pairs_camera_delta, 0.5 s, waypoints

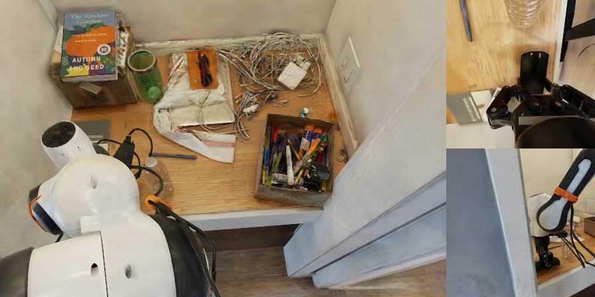R -329 134 968, 0 48 88, -1 88 -48, 63. Camera 943, 0 -46 -89

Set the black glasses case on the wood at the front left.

position x=+0 y=+1 z=+9 rotation rx=+1.2 ry=+0.3 rz=-0.5 grip=-40
